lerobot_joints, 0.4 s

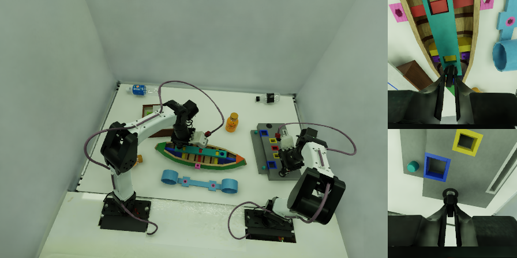R joints -22 77 51 -54 -8 -42, 205 -388 79, 19 7 -98, 34 -94 0, 11. L joints -36 104 86 -68 11 67, 280 102 116, -5 -21 -98, -97 23 0, 15. Camera -195 21 944, 56 2 -83, 7 -100 2
{"right_j1.pos": -22.3, "right_j2.pos": 77.4, "right_j3.pos": 50.5, "right_j4.pos": -54.5, "right_j5.pos": -7.9, "right_j6.pos": -41.7, "right_grip.pos": 12, "left_j1.pos": -36.4, "left_j2.pos": 103.7, "left_j3.pos": 86.3, "left_j4.pos": -67.7, "left_j5.pos": 10.7, "left_j6.pos": 66.7, "left_grip.pos": 17}

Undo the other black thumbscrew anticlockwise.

{"right_j1.pos": -22.1, "right_j2.pos": 78.3, "right_j3.pos": 47.5, "right_j4.pos": -50.6, "right_j5.pos": -7.8, "right_j6.pos": -41.6, "right_grip.pos": 0, "left_j1.pos": -36.2, "left_j2.pos": 104.0, "left_j3.pos": 86.3, "left_j4.pos": -68.2, "left_j5.pos": 10.6, "left_j6.pos": 66.8, "left_grip.pos": 0}
